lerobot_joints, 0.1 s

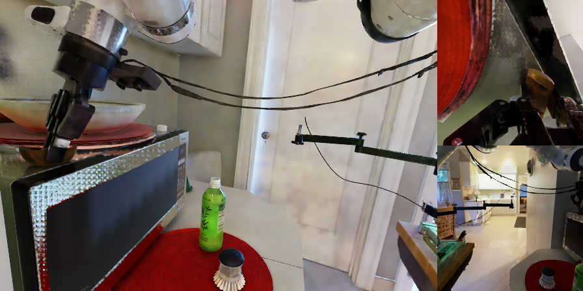R joints 4 49 16 -62 4 123 -55, 788 252 325, 16 31 -94, -91 42 -1, 24. Camera 440 497 428, 31 -93 -21, -94 -33 7
{"j1.pos": 4.1, "j2.pos": 48.5, "j3.pos": 16.1, "j4.pos": -62.3, "j5.pos": 3.8, "j6.pos": 123.3, "j7.pos": -55.1, "grip.pos": 27}

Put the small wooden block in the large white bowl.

{"j1.pos": 3.9, "j2.pos": 46.7, "j3.pos": 16.2, "j4.pos": -62.8, "j5.pos": 4.2, "j6.pos": 122.8, "j7.pos": -53.7, "grip.pos": 0}
